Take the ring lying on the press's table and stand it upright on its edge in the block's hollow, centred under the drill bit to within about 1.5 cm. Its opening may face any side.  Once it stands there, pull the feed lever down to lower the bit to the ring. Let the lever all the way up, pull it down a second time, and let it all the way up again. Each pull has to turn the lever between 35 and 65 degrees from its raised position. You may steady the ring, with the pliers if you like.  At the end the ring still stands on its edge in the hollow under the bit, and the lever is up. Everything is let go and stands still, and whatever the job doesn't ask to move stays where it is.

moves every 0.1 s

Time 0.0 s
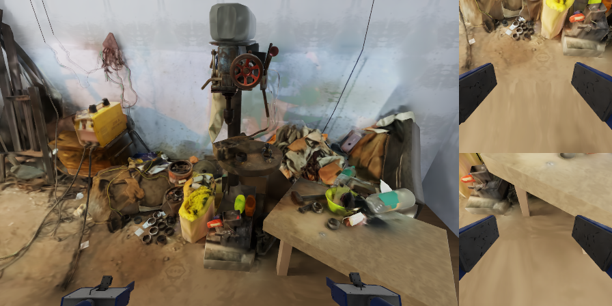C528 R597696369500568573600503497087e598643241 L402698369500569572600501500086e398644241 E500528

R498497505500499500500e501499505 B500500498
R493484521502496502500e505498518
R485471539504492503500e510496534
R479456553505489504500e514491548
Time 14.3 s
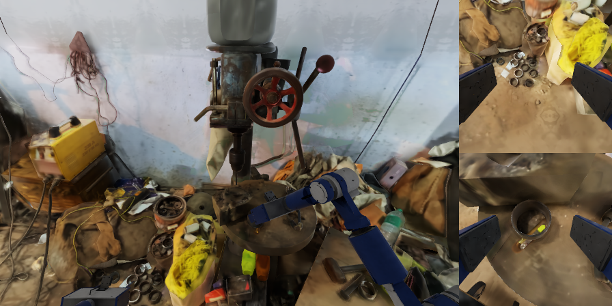C528 R529636391473577558590499543082e590614300 L405698368500569572600501500086e401644240 E500528

R496503499
R496502499
hold
hold
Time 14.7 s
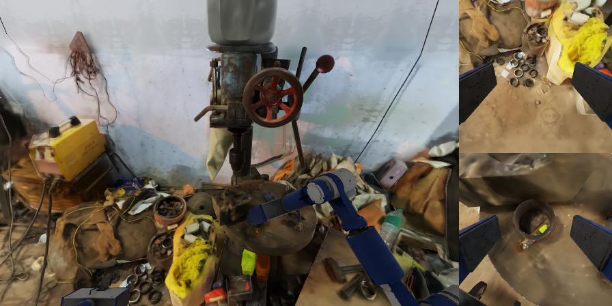C528 R528637390474577558591499542082e589614300 L405698368500569572600501500086e401644240 E500528

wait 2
R497510505499500500493
R494519510499500500493
R494518511
R495515510
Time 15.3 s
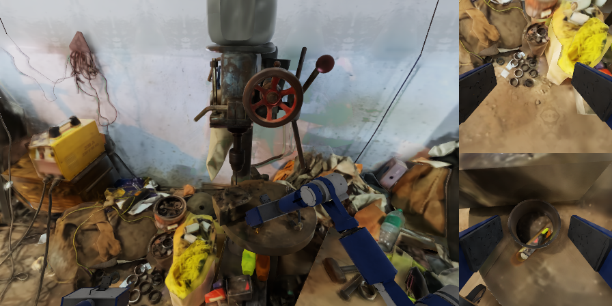C528 R526643394474578557591500542076e587614299 L405698368500569572600501500086e401644240 E500528

R496510507
R497506505
R498502502500500500460
R500501500500500500460
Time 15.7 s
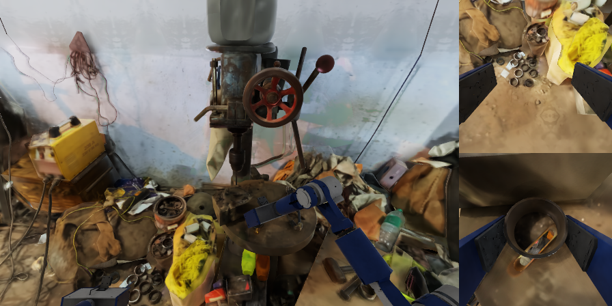C528 R525646396474578557591500542060e586614299 L405698368500569572600501500086e401644240 E500528

R500500500500500500460
R500500500500500500460
R500500500500500500460
R502492497
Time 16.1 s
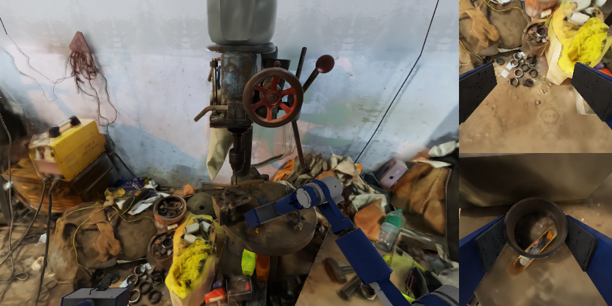C528 R525646395474578557591500542060e586614299 L405698368500569572600501500086e401644240 E500528

R504486493
R510477484
R515469478
R510481487
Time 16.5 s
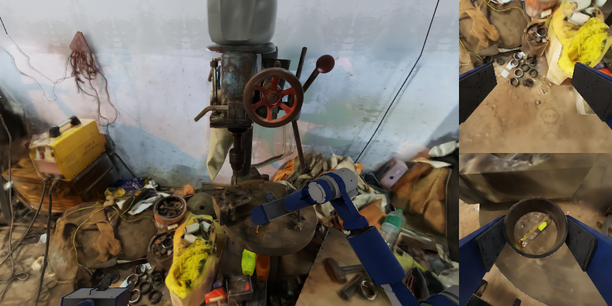C528 R529637389474578557591500542061e589614300 L405698368500569572600501500086e401644240 E500528

R503495497
hold
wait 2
R498498499503494495490
R497497498506489490490
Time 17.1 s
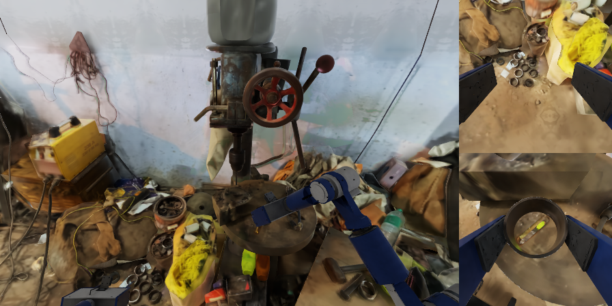C528 R529636388475578558588494547061e590614300 L405698368500569572600501500086e401644240 E500528

R496495498507488489490
R496494498506487489490
R495494498506487488490
R495494499507487488490
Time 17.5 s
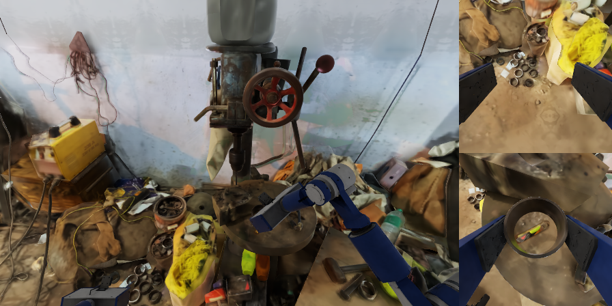C528 R527634387476577560574475562061e593611302 L405698368500569572600501500086e401644240 E500528

R495494500507487488490
R495494500506487487490
R495493501506487487490
R495493501506488488490
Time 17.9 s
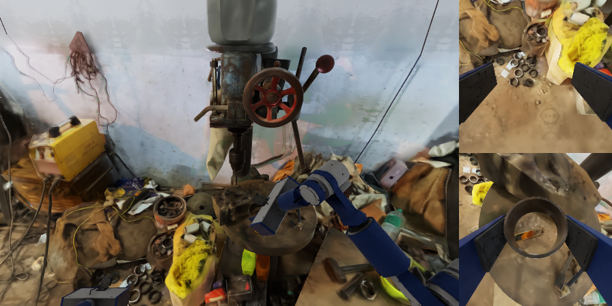C528 R525631387479575562554456571060e594607305 L405698368500569572600501500086e401644240 E500528

R495494501506488488490
R494495502506487487490
R495495503506488487490
R495495503506488487490
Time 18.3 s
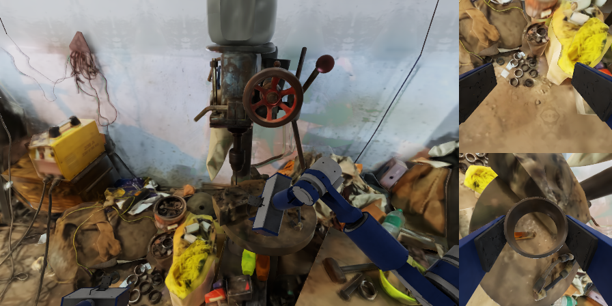C528 R523629388481574565530442575060e595602307 L405698368500569572600501500086e401644240 E500528

R495495502506487487490
R495495502505488487490
R495495503505488486490
R494495503506488486490
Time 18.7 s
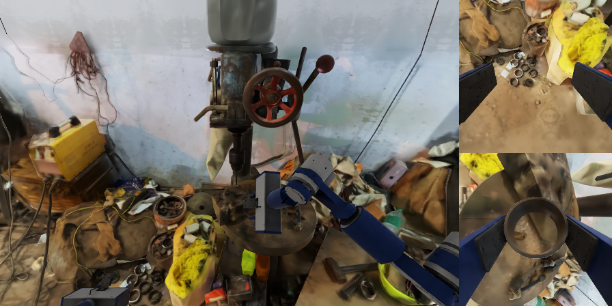C528 R520628389484573567503433574060e594598310 L405698368500569572600501500086e401644240 E500528

R495496503505488487490
R496496503505488486490
R496496503505488486490
R496496503505488486490
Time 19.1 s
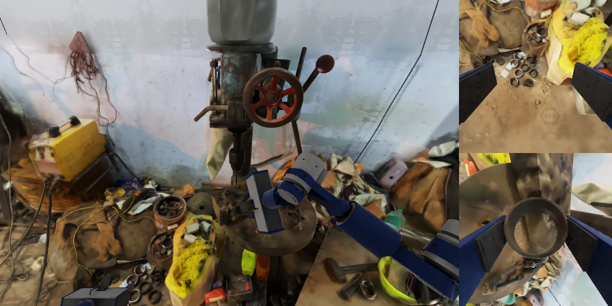C528 R518626390486571569475430567060e593593312 L405698368500569572600501500086e401644240 E500528

R496496503505488486490
R496497503505489486490
R496497503504489486490
R496497503504488485490
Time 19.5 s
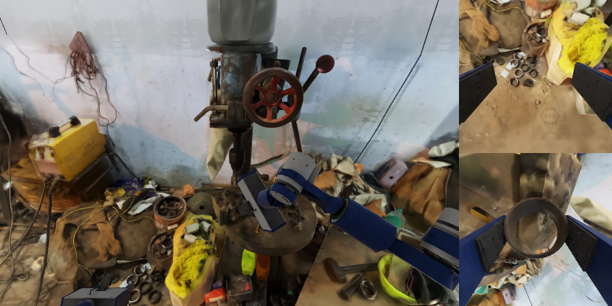C528 R517625391489570571449435556060e592588313 L405698368500569572600501500086e401644240 E500528

R496497503504488485490
R496497503504489486490
R497497503504489486490
R497497503504489485490
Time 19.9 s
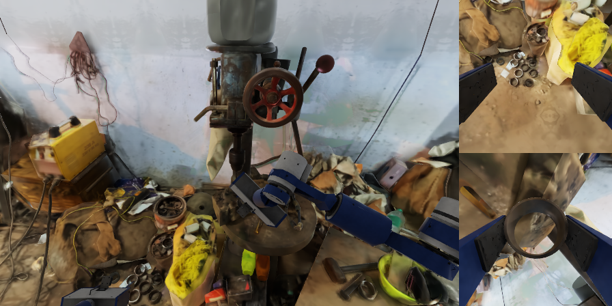C528 R516625393491568573427446542060e590584315 L405698368500569572600501500086e401644240 E500528

R497497503504489485490
R497498502503489485490
R498498502503489485490
R497497502503489485490
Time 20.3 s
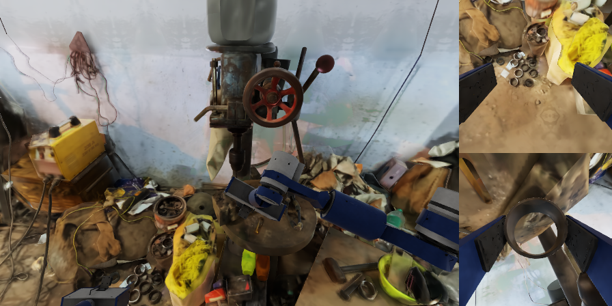C528 R515624394494567574411463526060e588579316 L405698368500569572600501500086e401644240 E500528

R498498502503489485490
R498498502503489485490
R498498502503489484490
R498498502503489484490
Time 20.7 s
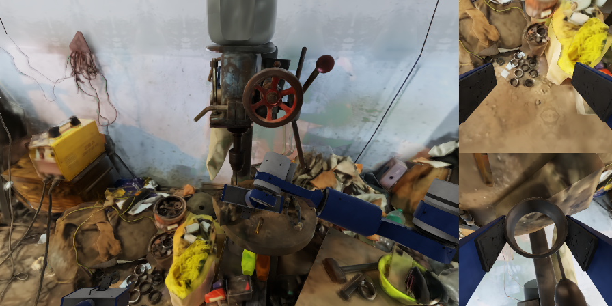C528 R514624394497565576401485508060e586576316 L405698368500569572600501500086e401644240 E500528

R499498501502490484490
R500499501502490484490
R499499500502494492490
hold
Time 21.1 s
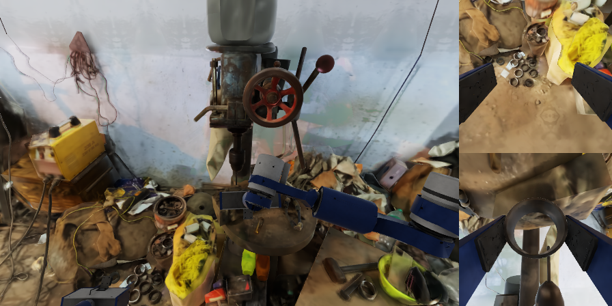C528 R514623394499563577400502497060e584573316 L405698368500569572600501500086e401644240 E500528

hold
hold
hold
R499503513500504500490
R499506525500508500490
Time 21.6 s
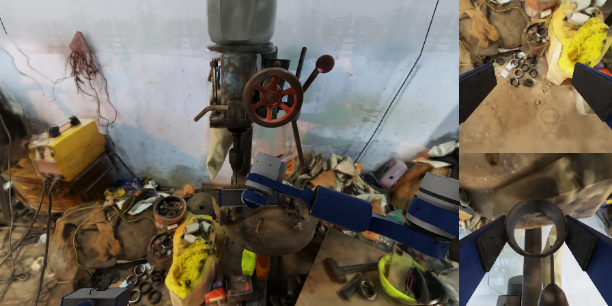C528 R514624399502563578400502502060e581573316 L405698368500569572600501500086e401644240 E500528

R498506527500510501490
R498505524500510500490
R498503516500507500490
R495502511500503500490
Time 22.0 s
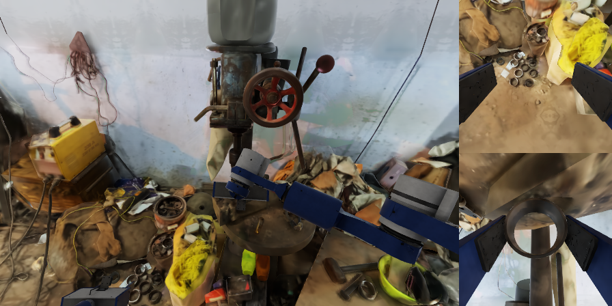C528 R514626407511563577401501514060e568572313 L405698368500569572600501500086e401644240 E500528

R494502511500502500490
R494501506
R493501502
R492502501
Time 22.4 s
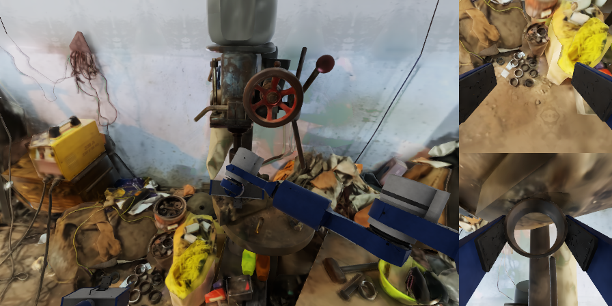C528 R512627410512563576401501515060e562570311 L405698368500569572600501500086e401644240 E500528

R494501501
R495502500
R495502501
R494501501
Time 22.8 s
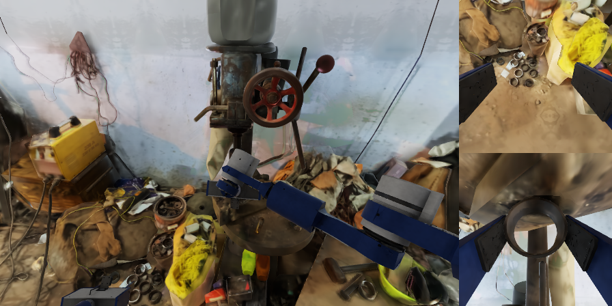C528 R510628410512563576401501515060e558570310 L405698368500569572600501500086e401644240 E500528

R496501500
R498502500
R498503500
R498504500
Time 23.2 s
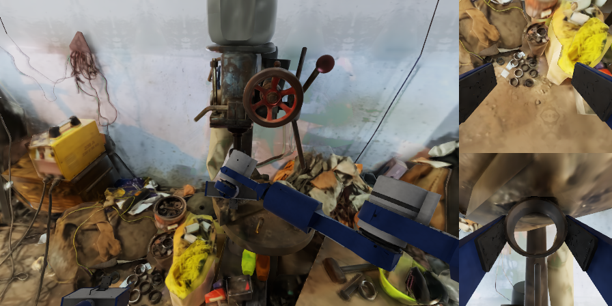C528 R508629411512563577401501515060e556569309 L405698368500569572600501500086e401644240 E500528

R498502500
hold
hold
hold
hold
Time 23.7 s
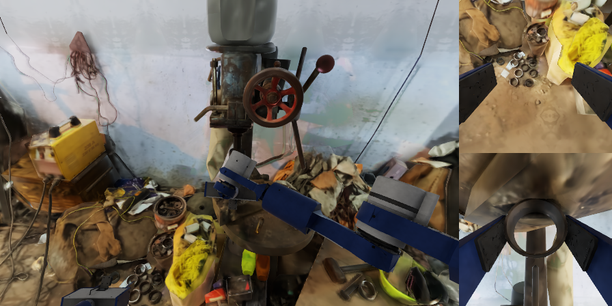C528 R508629411512563577401501515060e556569308 L405698368500569572600501500086e401644240 E500528

R500500500500500500517
R501500500500500500517
R500500500500500500511
hold
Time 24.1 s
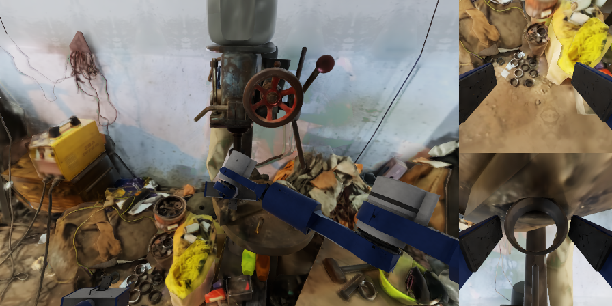C528 R508629411512563577401501515078e556569308 L405698368500569572600501500086e401644240 E500528

hold
hold
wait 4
R498497485
R496494471
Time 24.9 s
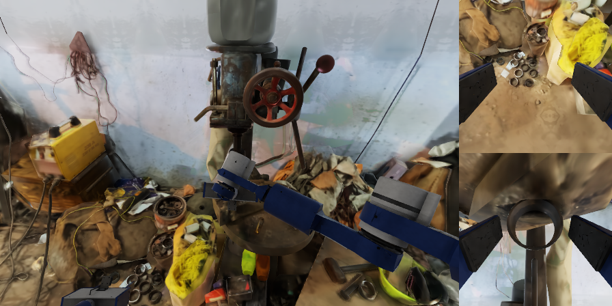C528 R507628406512563577401501515078e559571309 L405698368500569572600501500086e401644240 E500528

R499497480
R502496481503502503500
R502492471505504506500
R502492468505504506500
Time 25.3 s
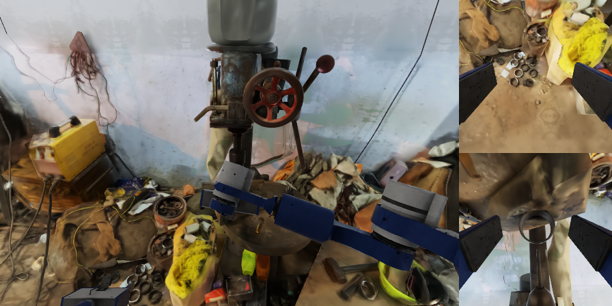C528 R507625395511560579402494518078e566574312 L405698368500569572600501500086e401644240 E500528

R507488471505505507500
R511485472506505508500
R512483473506505508500
R518476472506505509500
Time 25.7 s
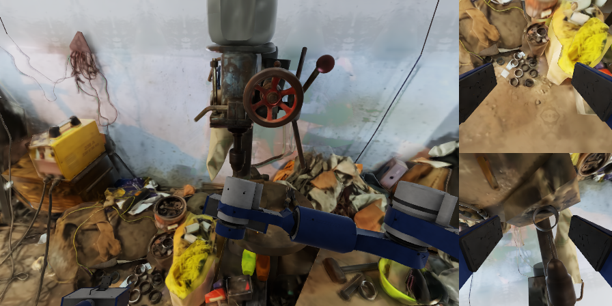C528 R510620385511555583405482524078e573576314 L405698368500569572600501500086e401644240 E500528

R524469472508506512500
R528464476509507513500
R529462479508506513500
R529460483508506513500
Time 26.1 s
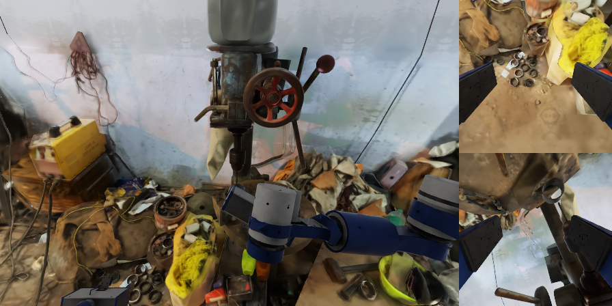C528 R522604372509545589414459530078e585574316 L405698368500569572600501500086e401644240 E500528

R529459486508506513500
R528457488508505514500
R528456490508504514500
R527455492508504514495
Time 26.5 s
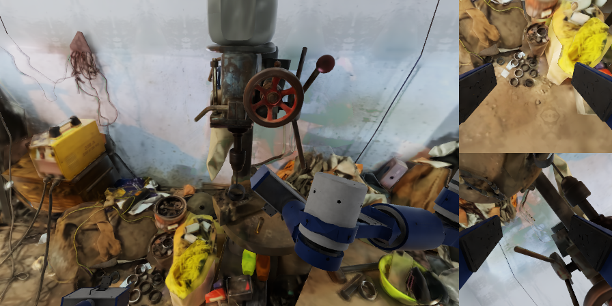C528 R533585367507536593427439529076e594569317 L405698368500569572600501500086e401644240 E500528

R526454493508504515495
R524453494508504515500
R523452495508503515500
R521451497508502515500
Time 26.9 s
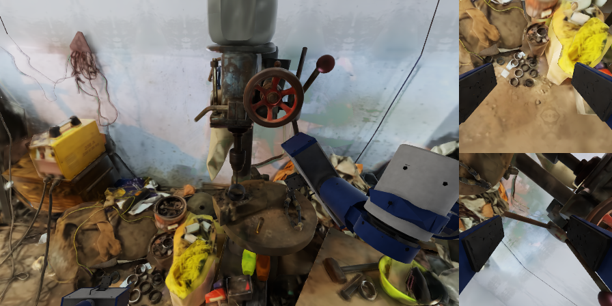C528 R543565365505526597444421524074e602564317 L405698368500569572600501500086e401644240 E500528

R520451498507503515500
R518451498507502516500
R516450498507501516500
R514449500507501516500
